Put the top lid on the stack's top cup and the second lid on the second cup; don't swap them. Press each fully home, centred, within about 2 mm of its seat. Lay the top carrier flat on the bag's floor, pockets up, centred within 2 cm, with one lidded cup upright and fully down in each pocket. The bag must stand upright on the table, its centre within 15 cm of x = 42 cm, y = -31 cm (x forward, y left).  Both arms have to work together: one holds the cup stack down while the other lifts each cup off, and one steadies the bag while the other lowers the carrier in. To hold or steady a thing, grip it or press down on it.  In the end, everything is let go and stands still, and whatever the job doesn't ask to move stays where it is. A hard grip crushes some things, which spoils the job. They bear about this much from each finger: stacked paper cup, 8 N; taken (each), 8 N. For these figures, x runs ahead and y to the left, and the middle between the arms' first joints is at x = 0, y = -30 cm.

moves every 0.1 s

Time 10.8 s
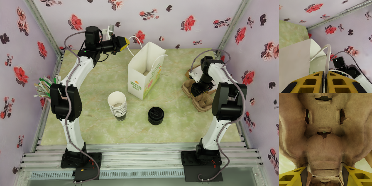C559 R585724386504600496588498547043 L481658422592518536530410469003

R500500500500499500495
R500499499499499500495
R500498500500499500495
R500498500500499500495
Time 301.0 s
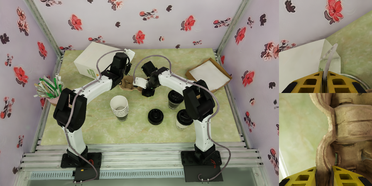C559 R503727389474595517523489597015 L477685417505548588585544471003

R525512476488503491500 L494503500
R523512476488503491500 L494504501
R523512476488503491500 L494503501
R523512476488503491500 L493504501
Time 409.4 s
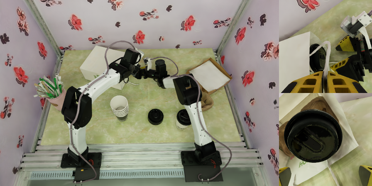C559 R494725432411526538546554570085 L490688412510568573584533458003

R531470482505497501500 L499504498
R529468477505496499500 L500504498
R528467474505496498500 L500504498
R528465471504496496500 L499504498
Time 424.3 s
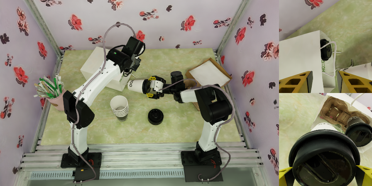C559 R509713390415537537516451586073 L490668404503575566584534458032

R491481509509499504500
R492481509509499504500
R492481509509499504500
R493482507508499504500
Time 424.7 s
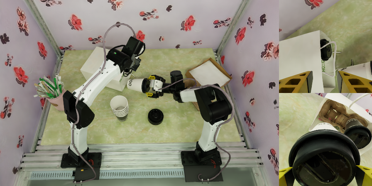C559 R508711391414535537516449584073 L490668404503575566584534458032

R495486505507500504500
R497491503505500503500
R498495502
hold
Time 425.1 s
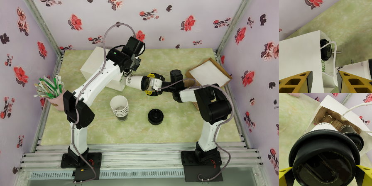C559 R507708392413530539517444581073 L490668404503575566584534458032

hold
R500502499
R501503498
R501503498
R501502498
R501502498
R501502499
R501502498
R501502499
R494496505504501502500
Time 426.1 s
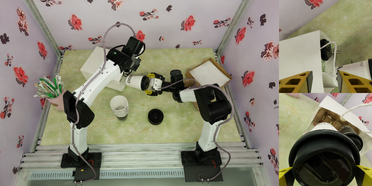C559 R506708392413529539518444581073 L490668404503575566584534458032

R489490512508503505500
R481496515509502506500
R476501517508502506500
R474502519507502505500
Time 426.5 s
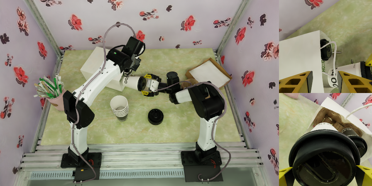C559 R502711393412526539519443580073 L490668404503575566584534458032

R473500520506503504500
R474495521506503504500
R474494521506503504500
R475495521505503504500
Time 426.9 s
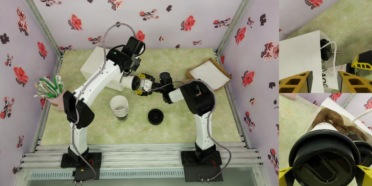C559 R492715397411523539520441579073 L490668404503575566584534458032

R475497520504503504500
R475498519504503504500
R475499519504503504500
R476499518503503503500
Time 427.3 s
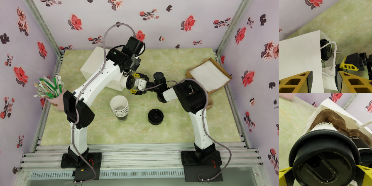C559 R484717400410520539521441578073 L490668404503575566584534458032

R478498517503503502500
R481496516503503502500
R483497515503503502500
R485499514502502501500
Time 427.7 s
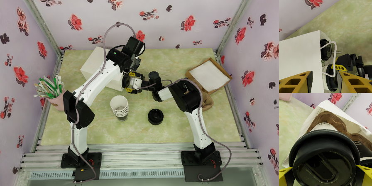C559 R478718403410518539521440577073 L490668404503575566584534458032

R486500514
R487500513
R489501512
R492503509
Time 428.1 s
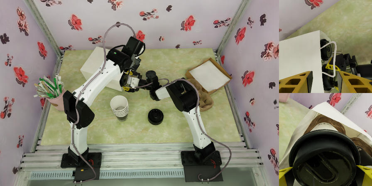C559 R474717405409516539522439576073 L490668404503575566584534458032

R492504509499503499500
R492504509
R493504509
R493503508
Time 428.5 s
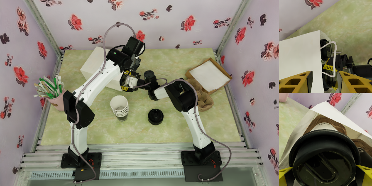C559 R472718405409516539522439576073 L490668404503575566584534458032

R494503508500502500500
R495503508
R497503507
R498501506
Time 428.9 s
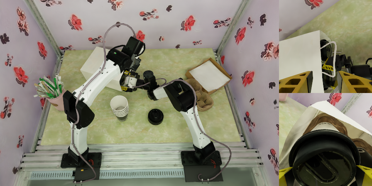C559 R471718406409516539522439576073 L490668404503575566584534458032

R498500506
R498500506
R498500506
R498500505
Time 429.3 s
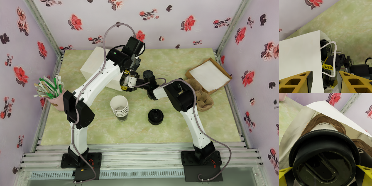C559 R470718407410515540523438575073 L490668404503575566584534458032

R499501503
R500502502
hold
hold
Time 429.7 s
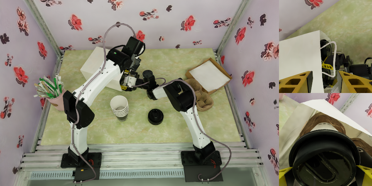C559 R470718407410516541523438575073 L490668404503575566584534458032

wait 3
R500501500
R500502501
R500503501
R499503501
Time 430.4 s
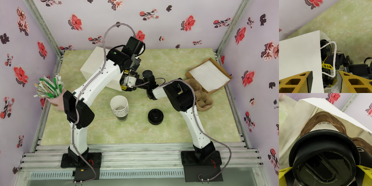C559 R470719408410516541523439575073 L490668404503575566584534458032

R500502500500500500514
R500502500499500500509
R500502500500500500505
hold
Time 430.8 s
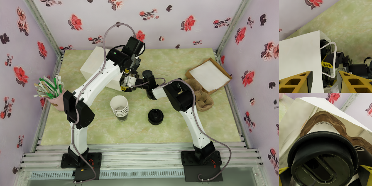C559 R470719408410516541523439576083 L490668404503575566584534458032

hold
hold
hold
R504500498
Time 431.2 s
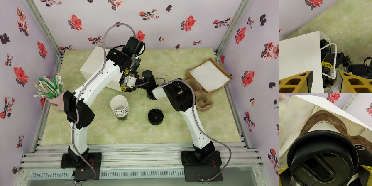C559 R470719408410516541523439576083 L490668404503575566584534458032

R508499496
R516497493
R524495490
R535490486
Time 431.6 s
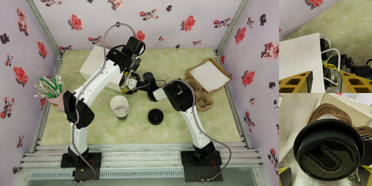C559 R472723405411519541523441577083 L490668404503575566584534458032

R542476485
R548471484503499501500
R548467483505498502500
R538464484507497503500
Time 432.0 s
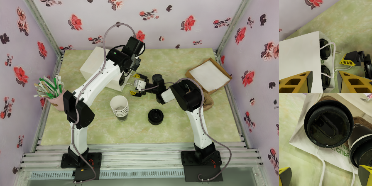C559 R486723402413523543524445580083 L490668404503575566584534458032

R535460482507497504500
R536458480505498504500
R540459478504499503500
R541457479502501503500
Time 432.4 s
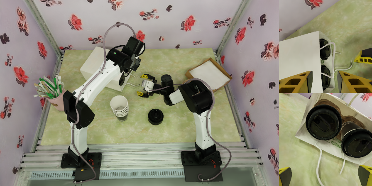C559 R498717398414523545527445579083 L490668404503575566584534458032

R541459479499503502500
R541464476496504502500
R530474479495502501500
R530479478492503501500 L500503499
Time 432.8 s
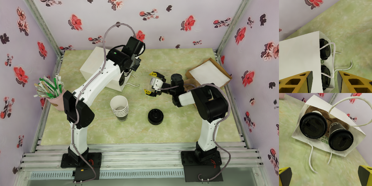C559 R509707395417522550533446578083 L490668404503575566584534458032

R533482476489504501500 L500507498
R540480472486506501500 L500510497
R531481478489504501500 L499505497
R530483476489504501500 L500500496503501498500
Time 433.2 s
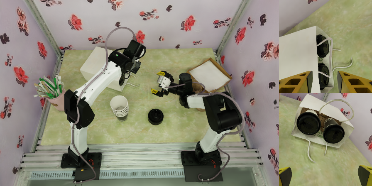C559 R518701392421526555539452579083 L490674404501577564584534457032

R531489472486505501500 L500498496504501497500
R539488468484507501500 L500499494504501497500
R530488474487505502500 L500489495505501496500
R529489473487505502500 L501484495506501495500
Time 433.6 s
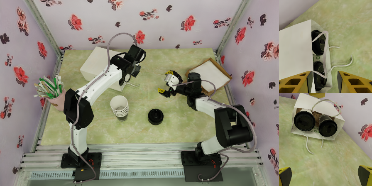C559 R528695388426531560546459579083 L490681403500578563583534457032

R530495469484505502500 L501484494507501494500
R537492466483507503500 L501489492506501495500
R527493470487505503500 L501488493505501495500
R525495468486505503500 L503487495505501496500
